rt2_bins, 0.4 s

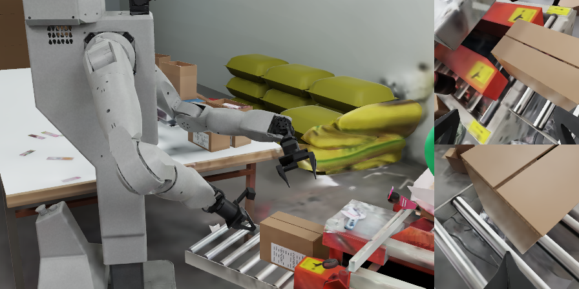R 430 -272 0, 76 1 -65, 2 -100 0, 0. L 607 -208 134, 10 -80 -60, -93 14 -34, 89. Camera 118 -1744 839, 12 93 -34, 99 -13 0

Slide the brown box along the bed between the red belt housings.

0 137 135 129 128 128 128 255 129 129 127 128 128 130 0
